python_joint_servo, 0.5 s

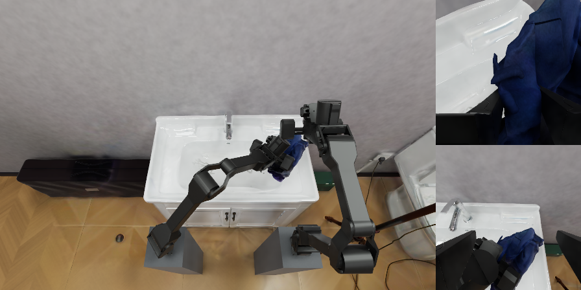R joints 1 70 75 -45 0 0, 353 -243 374, 77 1 -64, 2 -100 0, 86. L joints -53 136 97 -8 -14 -15, 394 -201 102, 59 -38 -72, -54 -84 0, 32. Camera -117 28 1015, 52 3 -86, 1 -100 -3
right.servo_j([0.017, 1.222, 1.301, -0.777, -0.001, -0.002])
right.gripper.move(0.086)
left.servo_j([-0.921, 2.374, 1.692, -0.144, -0.245, -0.256])
left.gripper.move(0.032)

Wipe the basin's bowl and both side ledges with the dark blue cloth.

left.servo_j([-0.964, 2.702, 2.083, -0.198, -0.270, -0.271])
left.gripper.move(0.000)
